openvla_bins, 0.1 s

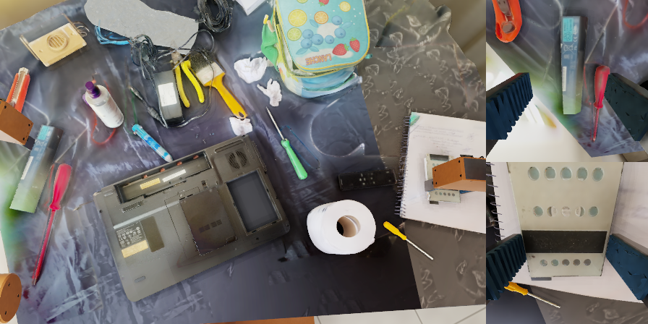R 463 56 788, -7 25 97, 100 7 6, 72. L -462 -46 686, -7 28 96, 98 20 1, 66. Camera 800, 7 -28 -96

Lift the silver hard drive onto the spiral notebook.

128 128 129 128 128 128 199 128 128 128 128 128 128 191
